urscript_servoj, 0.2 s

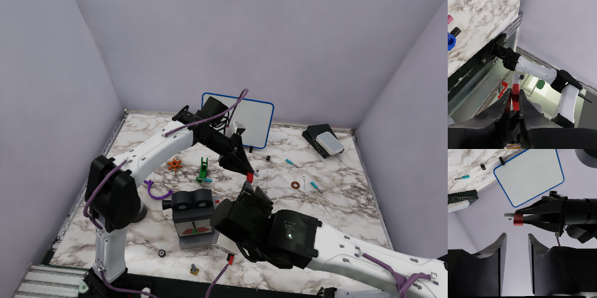R joints 73 78 74 -54 44 -97, 222 -52 283, 77 16 -62, 17 88 44, 29. L joints -30 115 107 -49 58 -52, 304 -49 258, -18 -87 -46, 15 -48 86, 10. Camera -77 5 810, 63 4 -78, 9 -100 3
servoj([1.2751, 1.3648, 1.2938, -0.9496, 0.7619, -1.6988]) # right
rq_move(170) # right
servoj([-0.5286, 2.0069, 1.8716, -0.8509, 1.0195, -0.9060]) # left
rq_move(226) # left

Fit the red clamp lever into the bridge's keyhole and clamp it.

servoj([1.2364, 1.3725, 1.2736, -0.8917, 0.7393, -1.7300]) # right
rq_move(255) # left
